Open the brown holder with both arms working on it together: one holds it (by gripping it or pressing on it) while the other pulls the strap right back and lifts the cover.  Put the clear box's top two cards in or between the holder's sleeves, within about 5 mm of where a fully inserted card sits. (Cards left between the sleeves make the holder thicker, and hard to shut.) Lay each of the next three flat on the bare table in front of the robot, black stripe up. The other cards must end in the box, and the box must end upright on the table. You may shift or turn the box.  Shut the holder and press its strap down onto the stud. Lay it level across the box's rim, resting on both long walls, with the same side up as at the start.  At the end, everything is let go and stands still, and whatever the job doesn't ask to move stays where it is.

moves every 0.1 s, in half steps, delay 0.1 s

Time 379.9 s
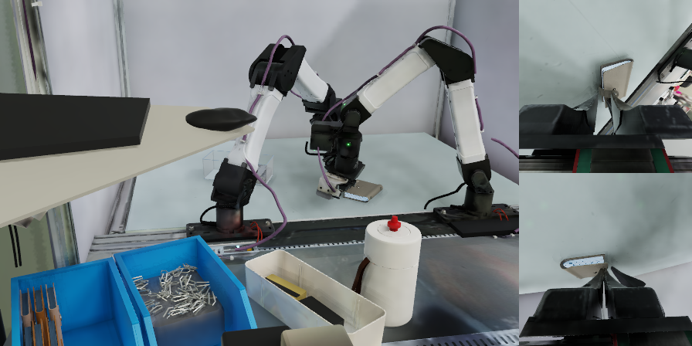C520 R562630570501595532415484550000 L566629580553583485568447450024

R517608453461502494500 L508628416484516527500
R517608453461502494500 L506626416481516525500
R513604454461502494500 L504624419481516523500
R511600454461502496500 L504624419479516523500
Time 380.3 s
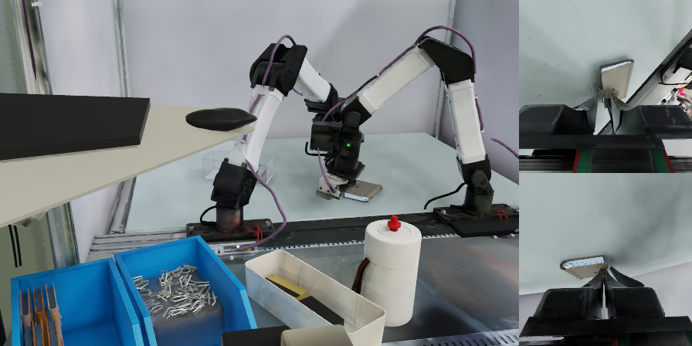C520 R562630570501595532415483550000 L566630580551585486569450449024

R511598454461502496500 L504624419479516523500
R511598454461502496500 L504622419479516523500
R511598454461502496500 L504620421481516521500
R511598454461502496500 L504618421481516521500
R511598454461502496500 L504620421481514521500
R511598454461502496500 L502622419479514521500
R511598454461502496500 L502622419479514523500
R511596454461502496500 L504622421479516521500
R511598454461502496500 L502622421479516521500
R511598454461502496500 L502622419479516521500
R500500500500500500500 L500500500500500500500
hold
R504502501 L500498502
R504504501
R507520495493500495500 L503512493494502503500
R508534489487500494500 L503522490491504505500
R513556480479502493500 L504548473487506510500
R516576471473502492500 L506574457484510514500
R518580469471502492500 L507580452484510514500
